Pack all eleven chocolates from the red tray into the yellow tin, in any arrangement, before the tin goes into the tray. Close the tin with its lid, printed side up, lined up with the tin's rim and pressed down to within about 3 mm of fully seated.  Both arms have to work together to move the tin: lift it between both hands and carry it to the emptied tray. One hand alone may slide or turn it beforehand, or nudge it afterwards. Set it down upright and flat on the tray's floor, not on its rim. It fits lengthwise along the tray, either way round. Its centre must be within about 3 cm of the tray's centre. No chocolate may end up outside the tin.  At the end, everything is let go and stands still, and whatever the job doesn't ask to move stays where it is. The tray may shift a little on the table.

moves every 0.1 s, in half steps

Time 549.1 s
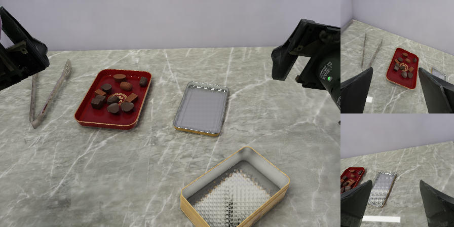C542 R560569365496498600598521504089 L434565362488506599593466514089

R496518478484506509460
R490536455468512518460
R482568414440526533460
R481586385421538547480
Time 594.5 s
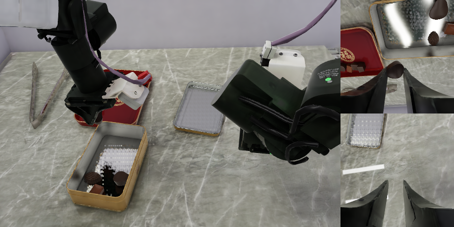C542 R541598342513558581599499485027 L461607359521598502473507404031

L502548410520476510500
L503586453515480507500
L503608500500484510500
L504610519489488513500
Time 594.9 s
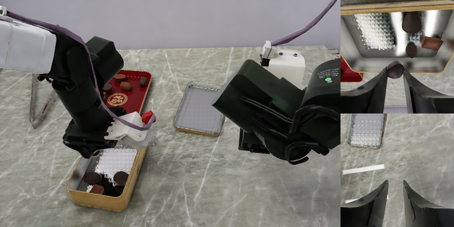C542 R541598342513558581599499485027 L461618347514599502478505403031

L509576526490492510500
L511546522496494505500
L514510522504496499500
L515496521509496496500
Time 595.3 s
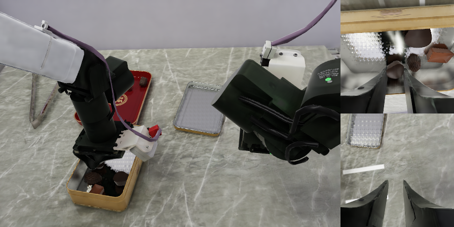C542 R541598342513558581599499485027 L461627348510599496479498402031

L511496515508496497514
L507498510506496498508
L507498510506496498506
L506498508504496499500
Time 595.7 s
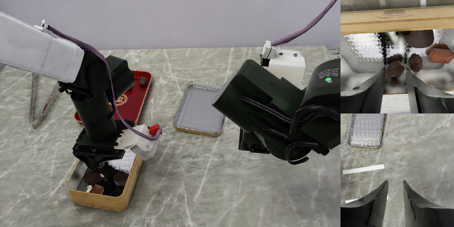C542 R541598342513558581599499485027 L461627349510599496479499402039

L506498508504496499500
L506498508
L505498506
L504470505513498493500
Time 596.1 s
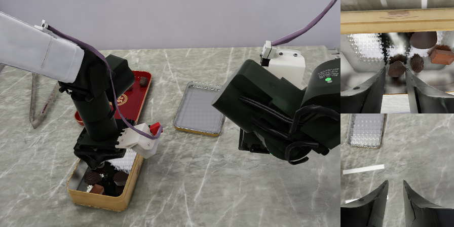C542 R541598342513558581599499485027 L462627349510599498481500402039

L504442502521500488500
L503398500535500477500
L500368497548502470500
L494390522531478475505
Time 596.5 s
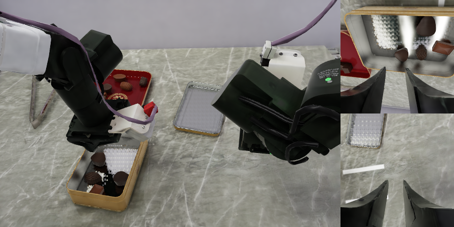C542 R541598342513558581599499485027 L463611352522596518483522404039

L487426551509456479505
L480480596488440484500
L478504627482434481500
L482510639485436479500
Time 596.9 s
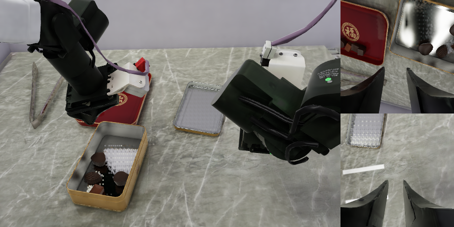C542 R541598342513558581599499485027 L459605367522594525512523403043

L488508644488436477500
L492508646488430474500
L491510645488422469500
L489522636487428472500
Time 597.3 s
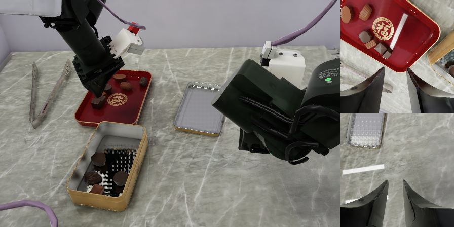C542 R541598342513558581599499485027 L457607393522593530547517413043

L488534627487436475500
L493540603488450479500
L496542584487458482500
L499532553488468484500
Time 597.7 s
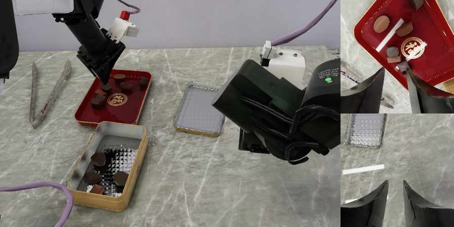C542 R541598342513558581599499485027 L455614412521592533569510429043

L499520536492476486500
L501508514495484489500
L502502503496492491500
L504498499497496492500
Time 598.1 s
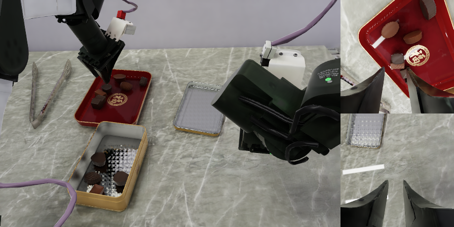C542 R541598342513558581599499485027 L454616415521592533576506435043

L504500499498500494500
hold
hold
hold
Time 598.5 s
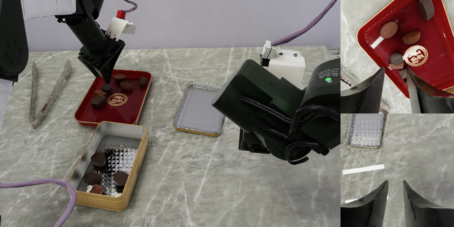C542 R541598342513558581599499485027 L455616414522592532576504435043

hold
L500518500497500500500
L500536500493500500500
L500550500491500501500
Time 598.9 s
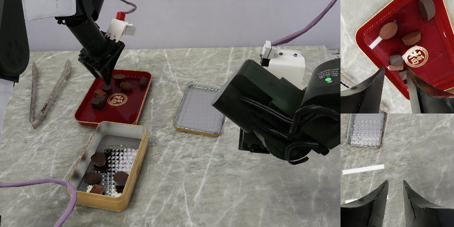C542 R541598342513558581599499485027 L455618415523592530576502435043

L500556500490500503500
L499546498492500503500
L500532503494500502500
L500514503
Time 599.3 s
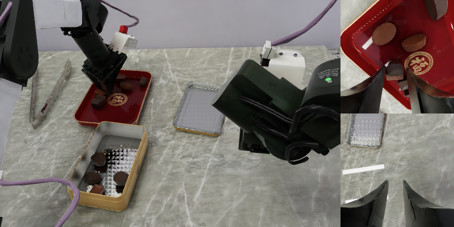C542 R541598342513558581599499485027 L455626414522594525576499435043

L501504504
hold
hold
L499500498501500502494
L499500498501500502494
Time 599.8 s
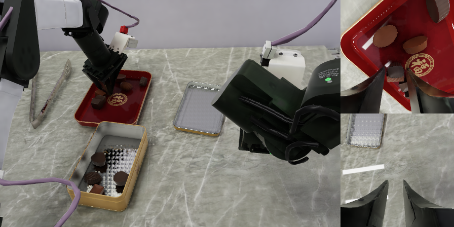C542 R541598342513558581599499485027 L455627415522594525576499435041

L499500498501500502489
L499500498501500502489
L499500498501500502489
L499500498501500502489
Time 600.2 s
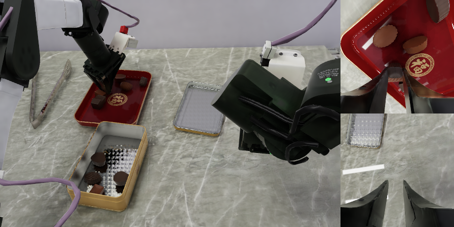C542 R541598342513558581599499485027 L455627415522594525576499435028

L499500498501500502489
L499500498501500502494
L499500498500500500494
L499500498500500500494
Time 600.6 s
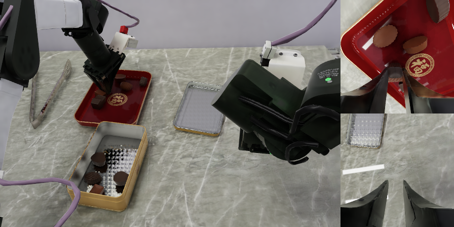C542 R541598342513558581599499485027 L455627415522594526576500435027

L499500498498500501504
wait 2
L503458500506500498500
L507416503514500495500
L507368490512492496500
L510324480509484496500
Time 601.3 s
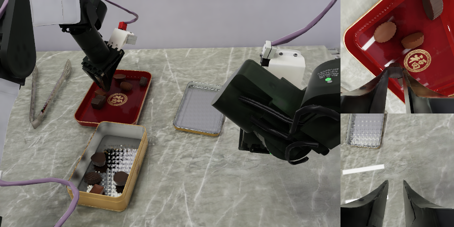C542 R541598342513558581599499485027 L455621413522594527577500436028

L518340433504474495500
L525376391501468494500
L532432343494468495500
L541468332494470495500
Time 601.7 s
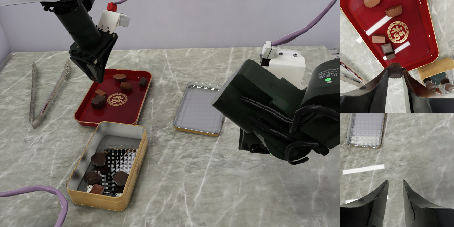C542 R541598342513558581599499485027 L456605395520594527585498447028

L543484351498470494500
L540490360501468494500
L539486366504468495500
L539484366505466494500
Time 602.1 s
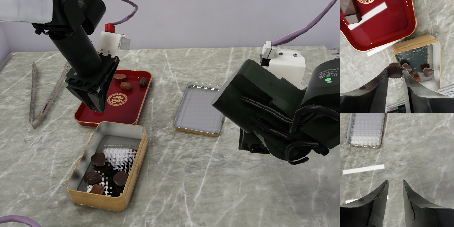C542 R541598342513558581599499485027 L461606368517595525590495458028

L539484363504466492500
L537486360503466493500
L535494357498464494500
L535500354496462495500
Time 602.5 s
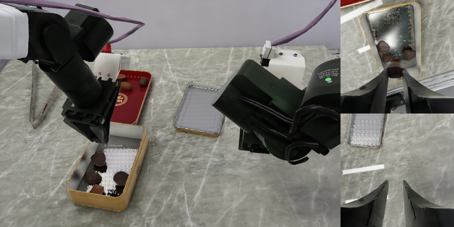C542 R541598342513558581599499485027 L467604344517595527594492468028

L523548392493468500500
L512594432491474504500
L502616479482480516500
L504612509476486522500
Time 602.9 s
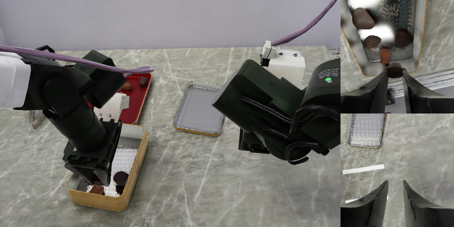C542 R541598342513558581599499485027 L468618330510598519597495478028

L513572525483492517500
L517542527491496511500
L521506529
L523492528506500498500
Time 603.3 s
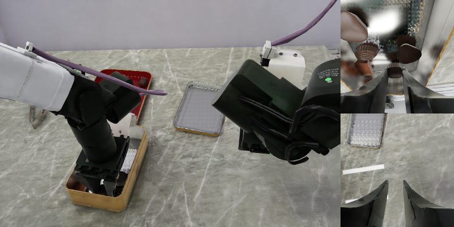C542 R541598342513558581599499485027 L468627330502599511598500480028

L518490524504500499514
L514490519503500500508
L513490518503500500506
L512492516
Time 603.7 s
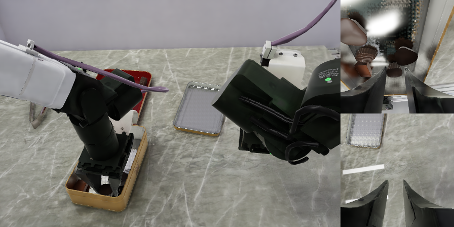C542 R541598342513558581599499485027 L469626332503599512598499480036

L507494513
L501498504
hold
L496472495509500491500
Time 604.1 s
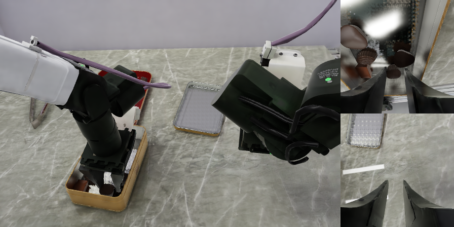C542 R541598342513558581599499485027 L470625333503599513598499480036

L499444496519500482500
L502400496539500465500
L498370494552500455500
L482394530538502470508
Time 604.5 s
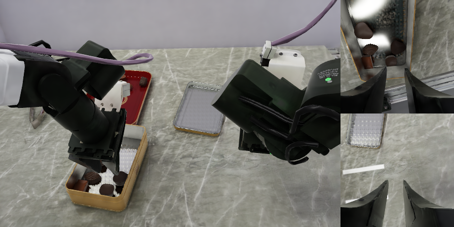C542 R541598342513558581599499485027 L471609335520592534597487479036

L472430574520504490508
L462484621504506509507
L460510650499512513500
L462512656503518510500
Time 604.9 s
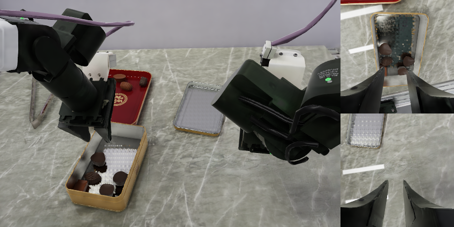C542 R541598342513558581599499485027 L464606351514593535598491484043

L469494665512520503500
L474488676517522503500
L474496676518522504500
L471514669514522505500
